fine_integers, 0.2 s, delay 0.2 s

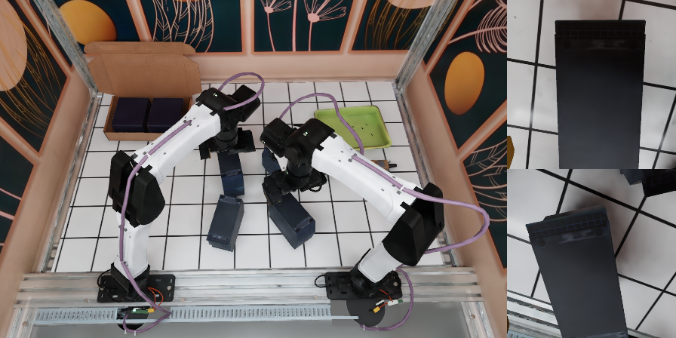R 201 -110 173, 2 2 -100, 39 -92 -1, 92. L 336 61 156, 19 5 -98, 18 -98 -2, 91. Camera -166 -7 939, 49 -1 -87, -2 -100 0
20123,-11029,17257,-30623,-6178,-435,9155,33576,6069,15620,-30815,-2725,-3032,9099

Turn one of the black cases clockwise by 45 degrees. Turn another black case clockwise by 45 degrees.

17458,-11473,16537,-30156,-9108,330,9158,33577,6068,15623,-30822,-2726,-3046,9208
